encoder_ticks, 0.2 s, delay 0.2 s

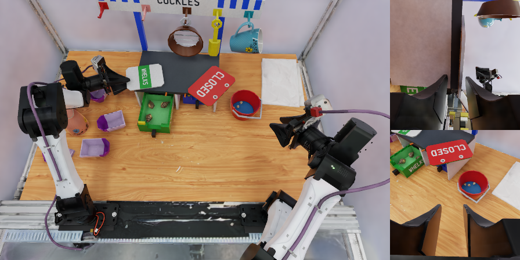R joints -39 37 45 -40 -67 -31, 221 -289 261, 82 53 -21, 54 -84 0, 33. L joints 10 129 72 45 76 -78, 470 211 122, 39 -92 -6, 3 -5 100, 30. Camera -112 -39 855, 46 -1 -89, 0 -100 2
1607,2474,2560,1588,1281,1692,33,2158,3518,2863,2562,2917,1161,30

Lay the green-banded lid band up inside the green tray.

1607,2474,2560,1588,1281,1692,34,2152,3522,2873,2592,2893,1132,30
